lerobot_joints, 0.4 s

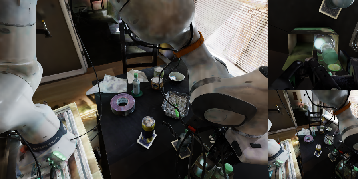R joints -21 27 -17 -116 12 141 34, 475 -367 159, 0 0 -100, 98 20 0, 46. Camera 155 -401 647, 37 66 -66, 86 -52 -3
{"j1.pos": -20.9, "j2.pos": 26.8, "j3.pos": -17.1, "j4.pos": -115.7, "j5.pos": 12.4, "j6.pos": 140.9, "j7.pos": 33.6, "grip.pos": 52}

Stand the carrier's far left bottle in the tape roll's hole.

{"j1.pos": -21.0, "j2.pos": 27.0, "j3.pos": -17.0, "j4.pos": -115.8, "j5.pos": 12.5, "j6.pos": 141.2, "j7.pos": 33.4, "grip.pos": 52}
